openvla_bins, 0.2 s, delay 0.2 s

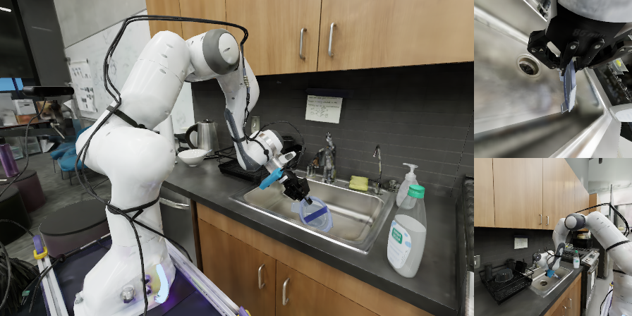R 280 176 911, 60 78 -16, 38 -46 -81, 21. Camera 597, -4 -95 -31

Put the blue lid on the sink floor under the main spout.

132 133 126 128 129 128 2
